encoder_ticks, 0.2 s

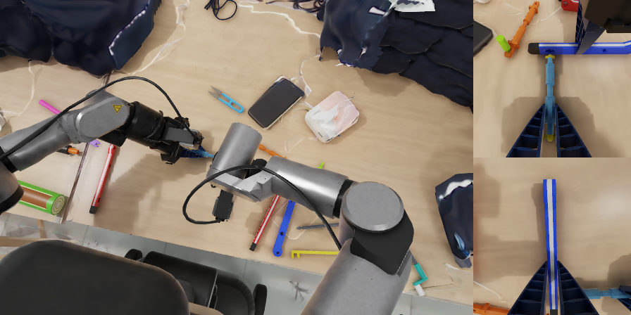R joints -74 -41 89 -97 110 -67 -10, 324 -77 19, 0 0 -100, 0 100 0, 12. L joints -42 39 -50 -75 -83 -52 -16, 373 32 18, 0 -71 -71, -100 -1 0, 13. Camera 189 -120 911, 21 6 -98, 26 -97 0
1201,1582,3058,941,3299,1281,1930,12,1569,2495,1478,1193,1107,1451,1864,13

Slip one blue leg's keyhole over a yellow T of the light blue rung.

1201,1586,3057,942,3297,1283,1931,0,1569,2498,1478,1191,1107,1451,1863,0
